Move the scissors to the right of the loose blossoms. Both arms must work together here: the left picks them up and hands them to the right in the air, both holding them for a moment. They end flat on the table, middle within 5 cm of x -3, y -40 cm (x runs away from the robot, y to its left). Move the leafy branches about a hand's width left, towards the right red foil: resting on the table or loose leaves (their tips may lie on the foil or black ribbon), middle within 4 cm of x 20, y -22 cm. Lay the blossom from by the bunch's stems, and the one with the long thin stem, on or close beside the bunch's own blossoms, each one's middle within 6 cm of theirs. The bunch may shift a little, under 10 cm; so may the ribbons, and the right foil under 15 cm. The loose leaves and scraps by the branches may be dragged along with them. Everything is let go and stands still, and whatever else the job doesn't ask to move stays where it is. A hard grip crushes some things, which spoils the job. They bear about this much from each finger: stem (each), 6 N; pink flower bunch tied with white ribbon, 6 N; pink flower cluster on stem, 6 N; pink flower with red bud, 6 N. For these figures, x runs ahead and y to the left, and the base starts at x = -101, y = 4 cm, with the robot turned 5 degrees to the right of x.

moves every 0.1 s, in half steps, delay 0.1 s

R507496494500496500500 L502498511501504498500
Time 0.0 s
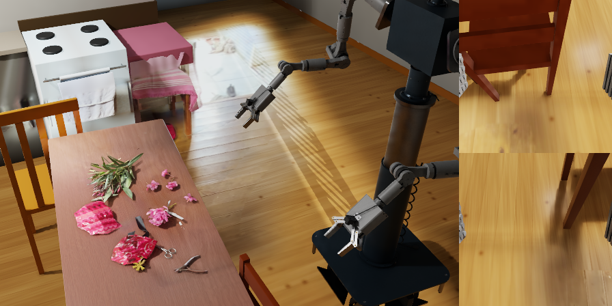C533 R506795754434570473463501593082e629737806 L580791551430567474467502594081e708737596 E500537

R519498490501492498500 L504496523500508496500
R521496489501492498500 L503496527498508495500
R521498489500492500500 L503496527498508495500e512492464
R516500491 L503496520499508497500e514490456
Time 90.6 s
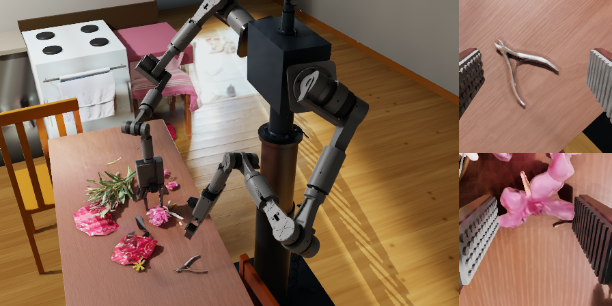C533 R424807621502600494407500464048e430706696 L468772551465592515540500592065e534704476 E500537

R496500511502492501500
R496500509500492500500
R494500511500492500500
R493500512502492501500
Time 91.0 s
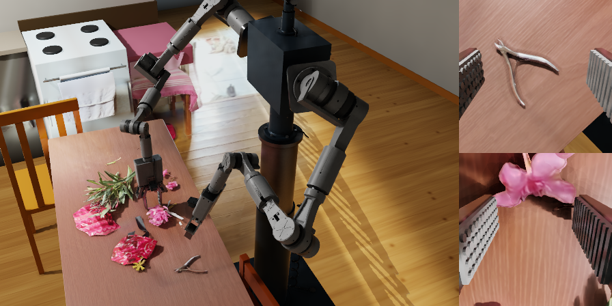C533 R423807623502600495409500458048e429705697 L468772551465592515540500592065e534704476 E500537

R497500507
R499500502500500500463
R500500500500500500463
R500500500500500500474
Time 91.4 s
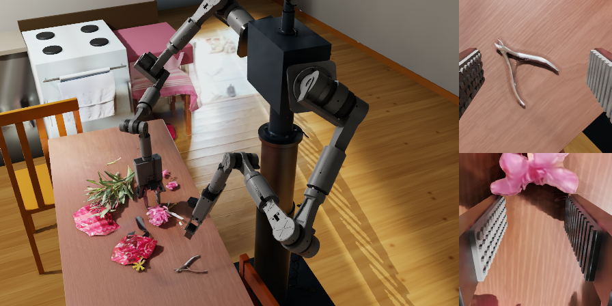C533 R423807624502600496410500456018e429705698 L468772551465592515540500592065e534704476 E500537

R500500500500500500494
R500500500500500500507
hold
hold
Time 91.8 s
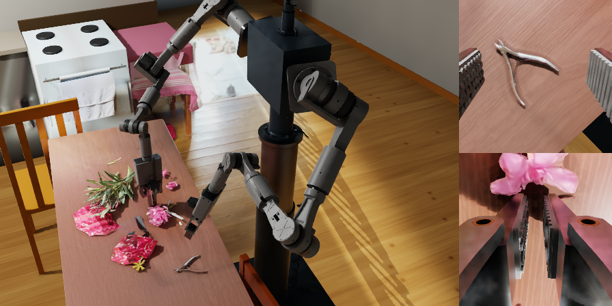C533 R423807624502600496410500456010e429705698 L468772551465592515540500592065e534704476 E500537

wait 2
R501500496500504500500
R505500493
R507498492500506500500
R505498491500506500500
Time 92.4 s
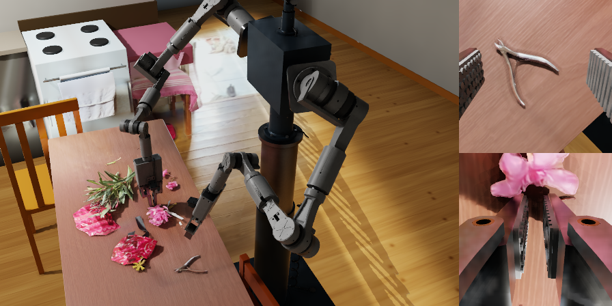C533 R423807624501600496409500459010e429705697 L468772551465592515540500592065e534704476 E500537

R505500493500504500500
R505500493500504500500
R504500495
R504500495500504500500
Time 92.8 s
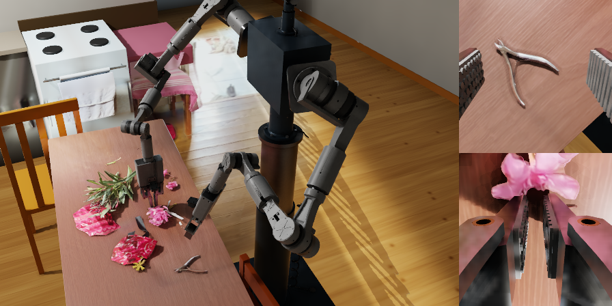C533 R424807622501600496408500461010e430705696 L468772551465592515540500592065e534704476 E500537

R504500495
R505500493500504500500
R505500493500506500500
R507500494500506500500
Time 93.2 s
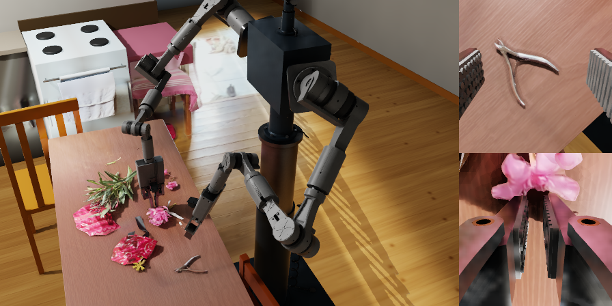C533 R425807621501600496407500464010e431705695 L468772551465592515540500592065e534704476 E500537

R505500493
R505500493500504500500
R503500497
hold
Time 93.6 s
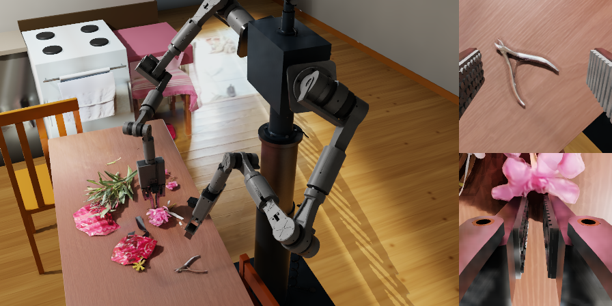C533 R426807620501600496406500467010e431706694 L468772551465592515540500592065e534704476 E500537

hold
hold
R498488506
R496478511
